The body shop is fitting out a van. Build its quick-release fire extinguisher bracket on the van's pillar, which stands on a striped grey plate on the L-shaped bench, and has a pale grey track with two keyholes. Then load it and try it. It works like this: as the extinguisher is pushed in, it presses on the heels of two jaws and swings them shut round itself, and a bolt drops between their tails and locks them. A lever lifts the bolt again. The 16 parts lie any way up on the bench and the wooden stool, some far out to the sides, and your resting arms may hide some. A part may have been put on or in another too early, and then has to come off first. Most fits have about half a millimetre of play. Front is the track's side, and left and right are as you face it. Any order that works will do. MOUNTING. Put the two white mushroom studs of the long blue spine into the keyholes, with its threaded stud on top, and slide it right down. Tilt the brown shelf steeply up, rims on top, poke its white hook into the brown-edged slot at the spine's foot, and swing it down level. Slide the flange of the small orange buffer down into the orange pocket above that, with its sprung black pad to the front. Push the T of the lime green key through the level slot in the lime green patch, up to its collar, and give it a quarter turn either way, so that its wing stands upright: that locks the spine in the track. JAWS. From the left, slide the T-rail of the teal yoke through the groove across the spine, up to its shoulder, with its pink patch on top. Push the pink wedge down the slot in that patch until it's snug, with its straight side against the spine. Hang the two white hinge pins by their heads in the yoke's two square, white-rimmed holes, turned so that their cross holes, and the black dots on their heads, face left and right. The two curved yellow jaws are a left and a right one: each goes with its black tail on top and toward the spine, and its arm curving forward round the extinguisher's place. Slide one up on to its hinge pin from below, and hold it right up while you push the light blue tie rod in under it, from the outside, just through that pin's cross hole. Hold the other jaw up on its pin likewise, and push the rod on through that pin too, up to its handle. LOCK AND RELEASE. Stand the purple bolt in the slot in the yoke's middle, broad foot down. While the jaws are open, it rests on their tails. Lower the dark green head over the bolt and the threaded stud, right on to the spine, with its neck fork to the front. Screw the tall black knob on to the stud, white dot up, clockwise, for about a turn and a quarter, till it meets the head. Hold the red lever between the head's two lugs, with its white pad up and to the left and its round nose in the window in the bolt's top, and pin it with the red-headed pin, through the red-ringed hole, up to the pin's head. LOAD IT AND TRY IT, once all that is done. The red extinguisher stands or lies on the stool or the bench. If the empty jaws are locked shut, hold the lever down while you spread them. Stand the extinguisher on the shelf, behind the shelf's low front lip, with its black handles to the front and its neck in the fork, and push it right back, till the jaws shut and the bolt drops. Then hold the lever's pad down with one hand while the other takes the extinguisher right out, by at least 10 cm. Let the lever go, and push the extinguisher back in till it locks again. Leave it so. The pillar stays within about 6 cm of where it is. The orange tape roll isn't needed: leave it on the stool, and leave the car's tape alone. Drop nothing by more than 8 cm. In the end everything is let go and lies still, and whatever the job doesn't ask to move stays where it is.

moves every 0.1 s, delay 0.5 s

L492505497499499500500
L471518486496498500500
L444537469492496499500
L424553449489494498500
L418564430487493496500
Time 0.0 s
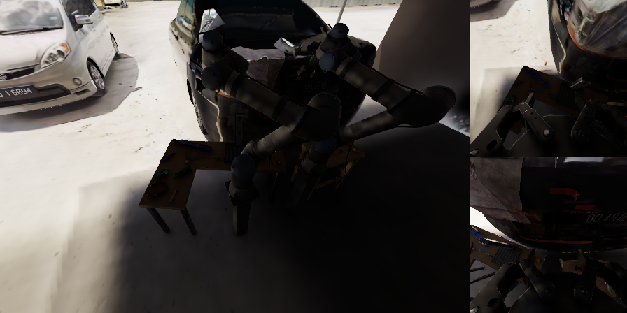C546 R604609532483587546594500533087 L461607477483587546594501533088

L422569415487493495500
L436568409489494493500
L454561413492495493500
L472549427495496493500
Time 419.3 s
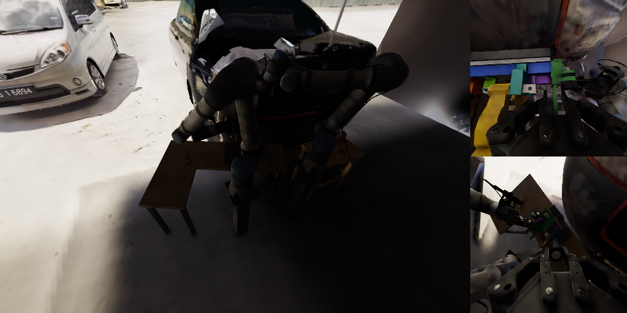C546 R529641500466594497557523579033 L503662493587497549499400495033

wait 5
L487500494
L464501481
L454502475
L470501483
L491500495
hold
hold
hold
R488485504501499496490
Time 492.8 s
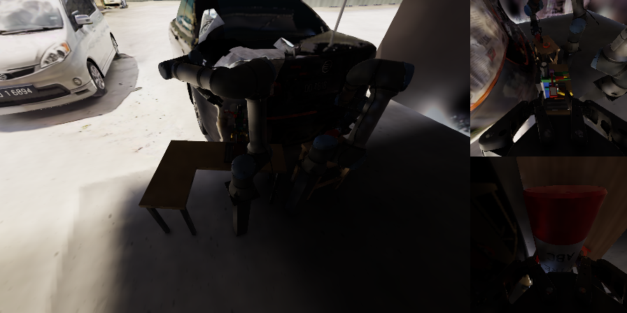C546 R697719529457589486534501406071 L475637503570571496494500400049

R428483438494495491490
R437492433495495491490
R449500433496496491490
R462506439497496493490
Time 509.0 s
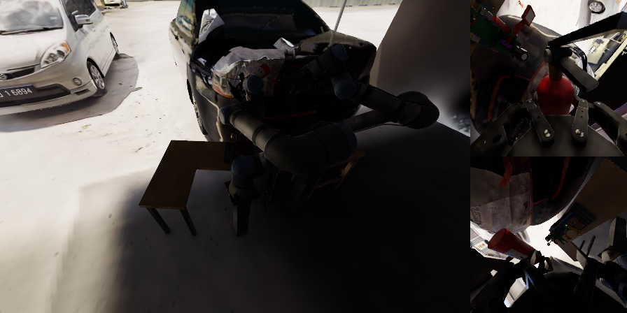C546 R560609493430566526531562428087 L508607509492541591437428527071

L472448489509492477490
L480460490507494482490
L488474493504497490490
L496488496502499495490
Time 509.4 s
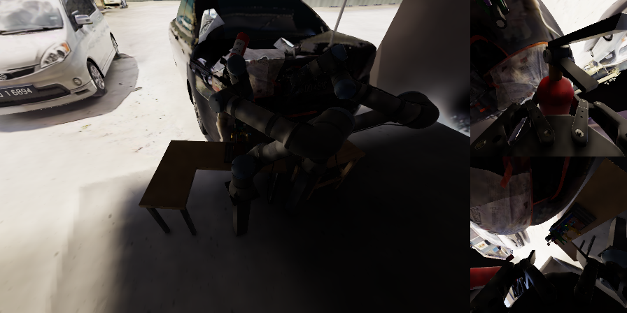C546 R560609493430566526531562428087 L489581510492533594407463505071

L499497499
hold
hold
hold
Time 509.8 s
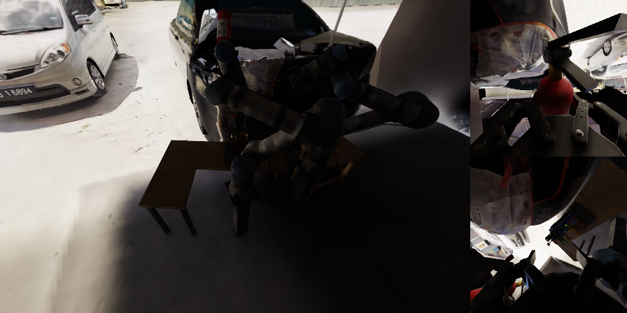C546 R560609493430566526531562428087 L479564507491525596401490494071

L494505499499498496490
L478518496498494485490
L456537491496487468490
L438553484496481453490
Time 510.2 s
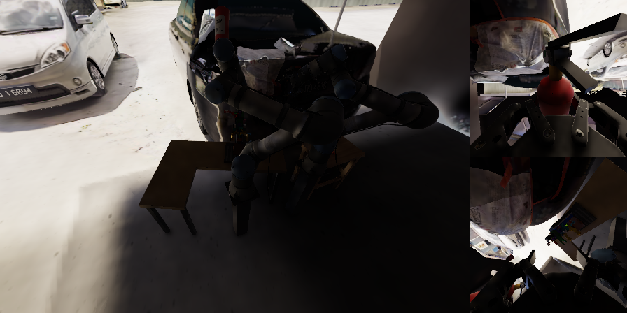C546 R560609493430566526531562428087 L478562506491524597400493493071

L430563476498476444490
L430565468501473440490
L437562464504473440490
L447553464506475445490
L460541469506479456490
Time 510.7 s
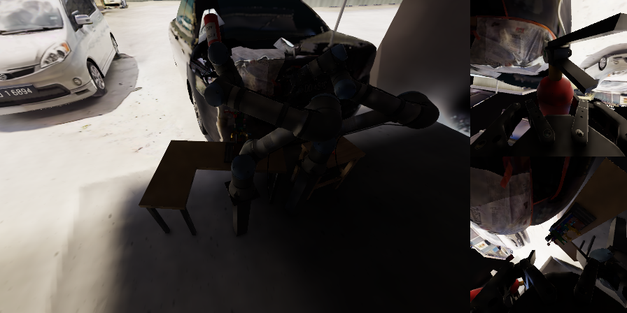C546 R560609493430566526531562428087 L468570504488529595403518483071

L476525479505486472490
L490511491502493488490
L498503498501498497490
hold
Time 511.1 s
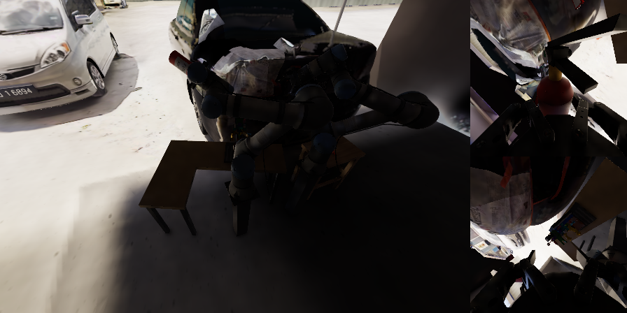C546 R560609493430566526531562428087 L444593492483539591450576458071

hold
hold
hold
L499510499499500497490
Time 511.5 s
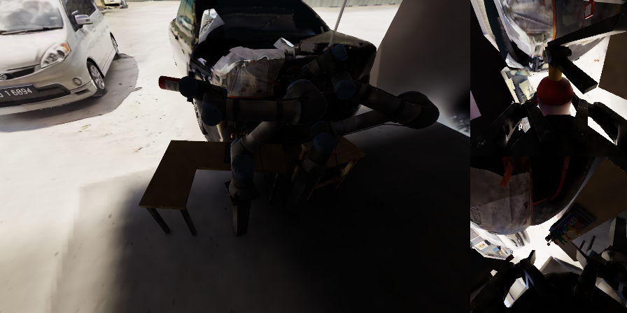C546 R560609493430566526531562428087 L436602485481540590485589457071

L495537496495499487490
L494577490489499472490
L504613484484500458490
L527633477480503449490
L557635471477507444490
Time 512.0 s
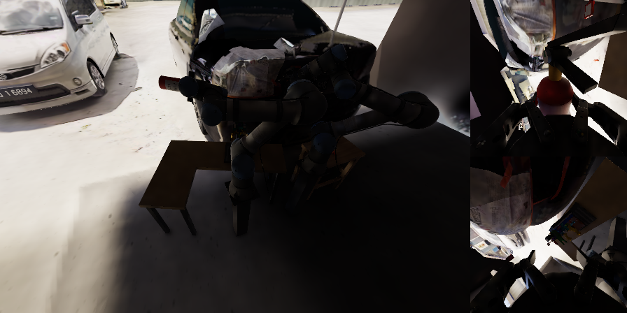C546 R560609493430566526531562428087 L436602485481540590485589457071

L584620465475511441490
L602592460477515441490
L606559457480518445490
L596529459485518453490
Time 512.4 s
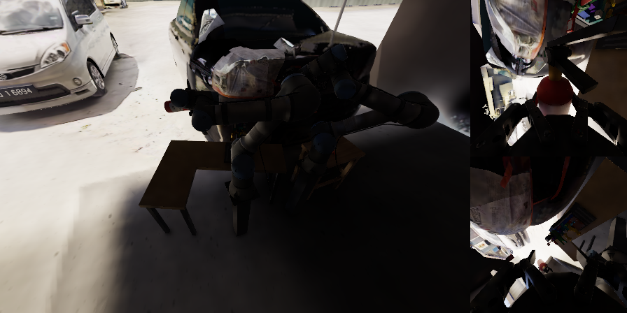C546 R560609493430566526531562428087 L436631481499556583518582445071

L576509466489516463490
L547500478493510476490
L521498490497505489490
L505499497499501497490
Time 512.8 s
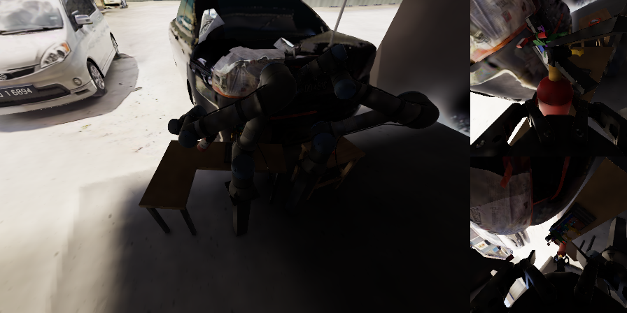C546 R560609493430566526531562428087 L466672469554558561552534421071

hold
hold
hold
hold
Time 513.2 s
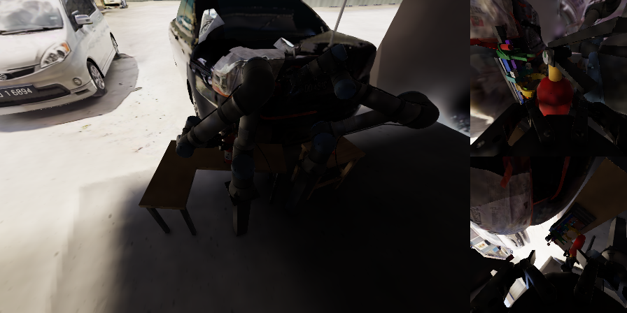C546 R560609493430566526531562428087 L491676458584535542545502411071

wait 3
L509500511500498500490
L527501533500494501490
L545501550500490501490
L542500544500490500490
L523499522500494499490
L505500506
hold
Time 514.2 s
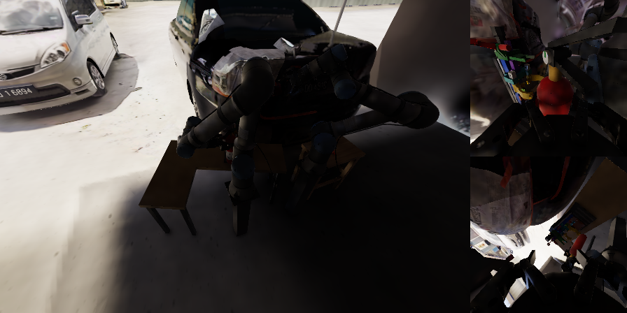C546 R560609493430566526531562428087 L493676460584534543546500411071

hold
hold
hold
L500500510500492501490
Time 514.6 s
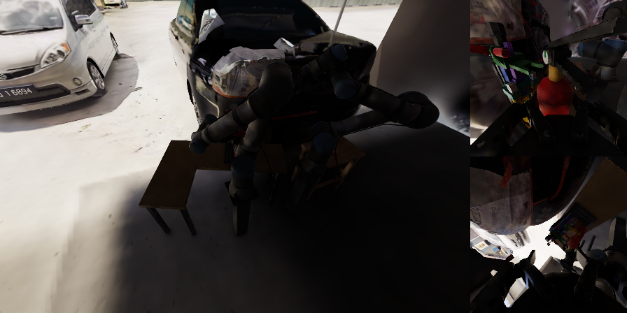C546 R560609493430566526531562428087 L505676472579534551554500416071

L500500528499478501490
L498500534500472501490
L498500522500481500490
L498500506501494500490
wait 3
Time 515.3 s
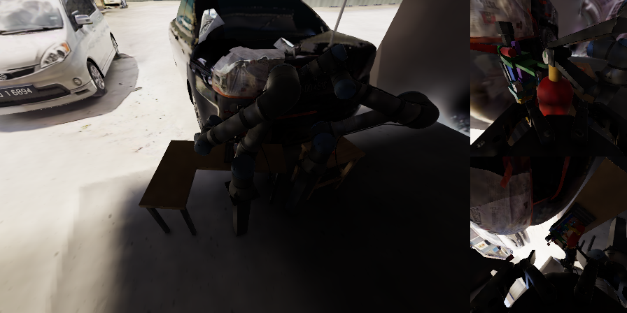C546 R560609493430566526531562428087 L505676478570534563567500426071

hold
L499500501500499500490
L499500502500497500490
L499500503500496500490
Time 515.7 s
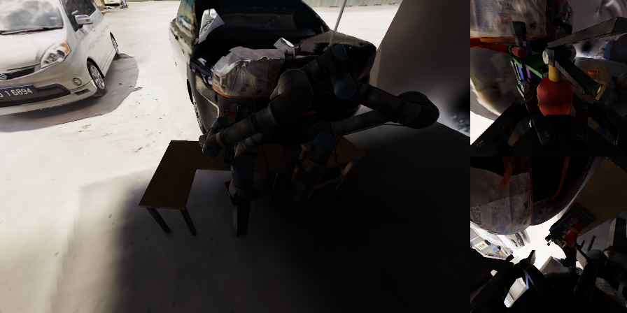C546 R560609493430566526531562428087 L505676482563534570574501433071

L500501503500497500490
L500501503500497500490
L500501503
L500500503500497500490
L500500503500497500490
L500500503500496500490
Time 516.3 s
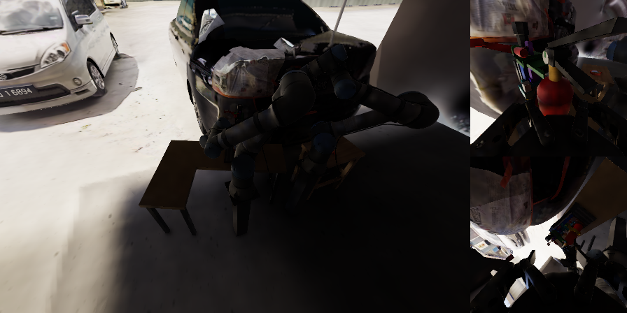C546 R560609493430566526531562428087 L504676482560534572576501436071

L500500503500497500490
L500500503500497500490
L500501503499497500490
L500501502500497500490
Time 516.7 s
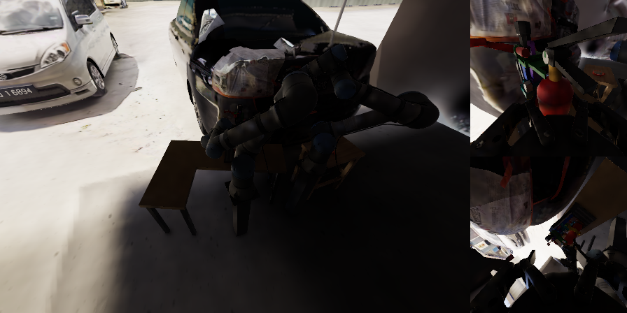C546 R560609493430566526531562428087 L504676483558534574579501438071

L500501503500497500490
L500500503
L500500503500497500490
L500500503
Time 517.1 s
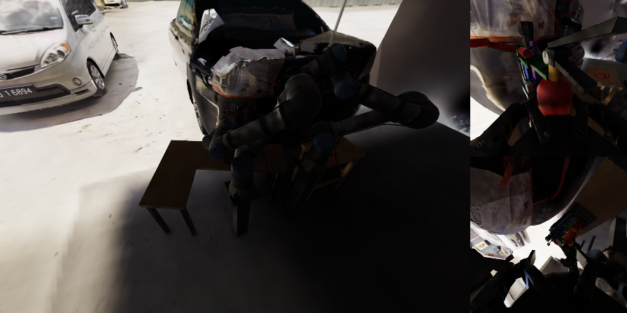C546 R560609493430566526531562428087 L504676484555534576581500441071

L500500503500497500490
L500500503500498500490
L500501503500497500490
L500501503500497501490
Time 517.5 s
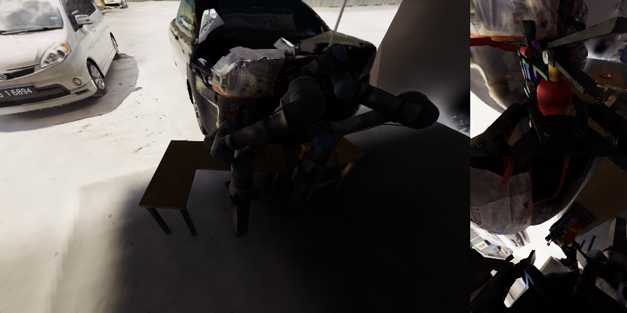C546 R560609493430566526531562428087 L504676485552534578583500444071

L500501503500497500490
L500500503500497500490
L500500503
hold
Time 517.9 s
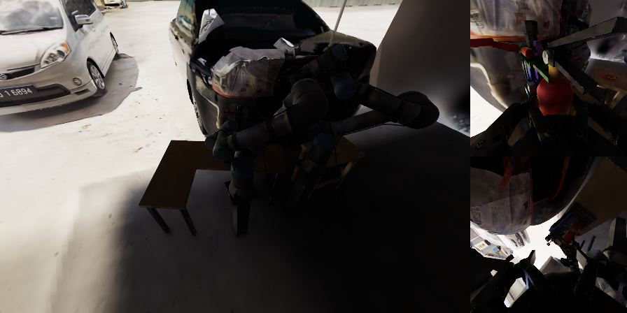C546 R560609493430566526531562428087 L504676486550534580585500447071

hold
hold
hold
L501501500
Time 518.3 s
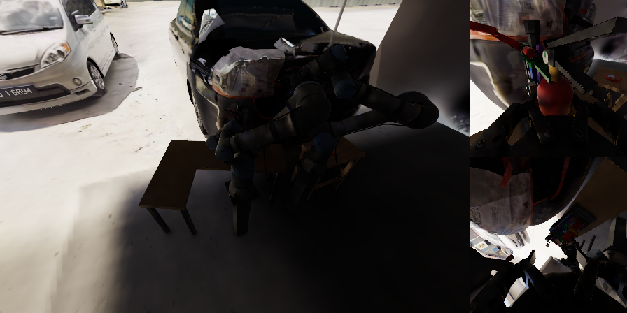C546 R560609493430566526531562428087 L504676487547534581587500450071

L501502500
L501503499
L501503499
L501503499
L501502500
hold
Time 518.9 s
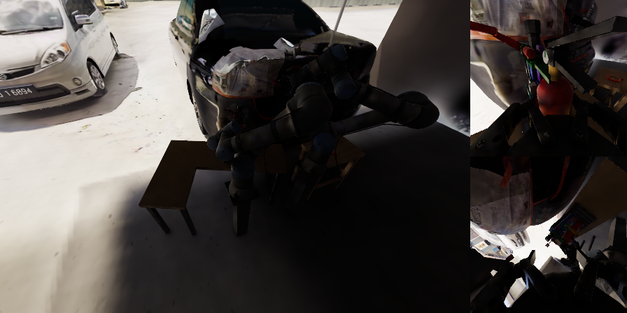C546 R560609493430566526531562428087 L504676488546534582587500451071

L500502500
L500502500
L500503500
L500502500
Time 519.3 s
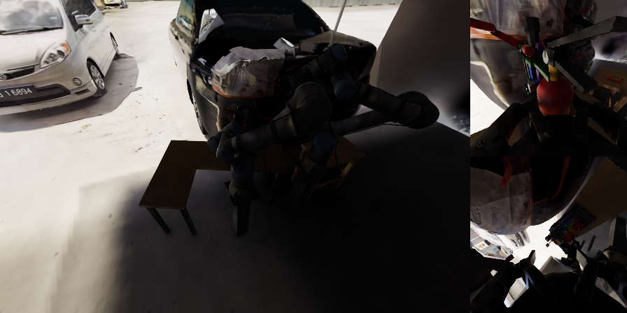C546 R560609493430566526531562428087 L504677487546534582587500451071

L500500500
L500500500
L500499500
hold
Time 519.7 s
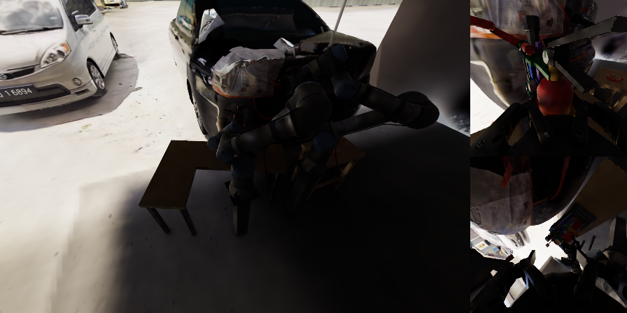C546 R560609493430566526531562428087 L504678488546534582587500451071

hold
hold
hold
L500500500500500500514
